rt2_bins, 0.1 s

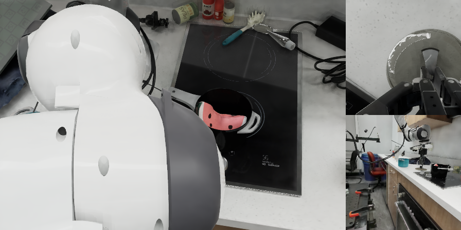R 664 179 25, 1 1 -100, 75 66 1, 12. Camera 70 -61 755, 63 14 -76, 18 -98 -3

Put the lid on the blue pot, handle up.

0 128 128 143 128 128 128 255
